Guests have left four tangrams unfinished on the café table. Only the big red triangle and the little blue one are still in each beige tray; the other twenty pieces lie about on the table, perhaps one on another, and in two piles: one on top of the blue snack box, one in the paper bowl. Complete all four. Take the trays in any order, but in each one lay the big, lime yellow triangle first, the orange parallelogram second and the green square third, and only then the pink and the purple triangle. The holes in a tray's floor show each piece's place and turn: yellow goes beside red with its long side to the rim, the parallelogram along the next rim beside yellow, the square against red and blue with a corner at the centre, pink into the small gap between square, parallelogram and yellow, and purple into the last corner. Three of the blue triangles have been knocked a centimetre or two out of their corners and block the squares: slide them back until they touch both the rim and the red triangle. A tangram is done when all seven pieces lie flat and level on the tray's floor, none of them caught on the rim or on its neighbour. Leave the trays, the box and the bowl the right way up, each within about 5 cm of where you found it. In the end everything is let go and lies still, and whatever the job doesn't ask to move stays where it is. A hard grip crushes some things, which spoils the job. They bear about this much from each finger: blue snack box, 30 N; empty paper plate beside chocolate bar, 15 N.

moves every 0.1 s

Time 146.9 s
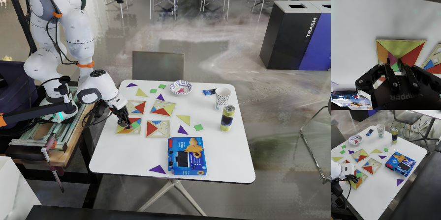C541 R448732477530595500501500600028e396575490

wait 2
R502499500
R502499500
R502499500
R502499500500500499508
R502499500500500499508
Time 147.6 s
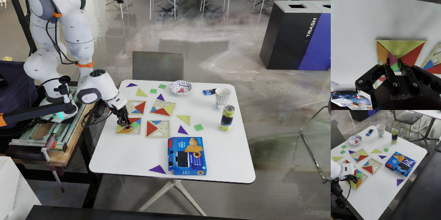C541 R448731477530595500502500600032e395575490

R501499500500500499507
hold
hold
hold
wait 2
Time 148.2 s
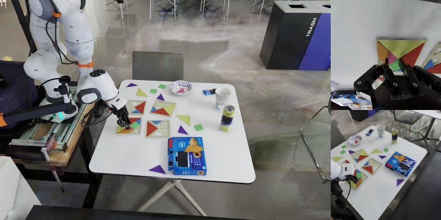C541 R448731477530595500502500600036e395575490

hold
hold
R501494501500500500516
R502487500500500500516
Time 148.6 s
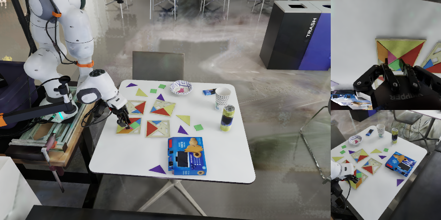C541 R448731477531595500501500600042e394574490

R510473495500501501514
R512468493499502501506
R514468484497503501500e452484483
R513473478497503502500e458488482
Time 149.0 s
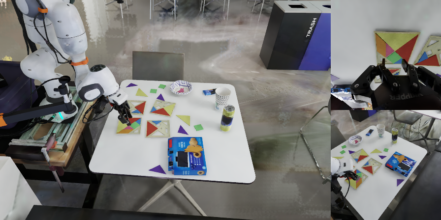C541 R451723478532595501501498600053e385571487

R526476474497504503500e456494470
R522484478500503506500e460499463
R540479470501504507500e462505454
R561476461502505507500e473512445
